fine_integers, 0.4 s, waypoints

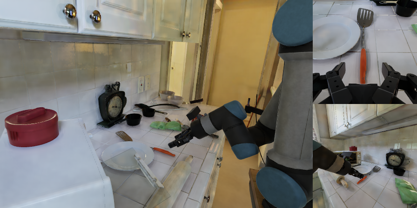R 402 -224 71, 68 -34 -65, -44 -90 0, 69. Camera 511 505 469, -3 -95 -31, -100 1 6
40186,-22352,7145,26229,-6149,12095,6862

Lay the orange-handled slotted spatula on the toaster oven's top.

43577,-23878,2564,26221,-6149,12094,4700
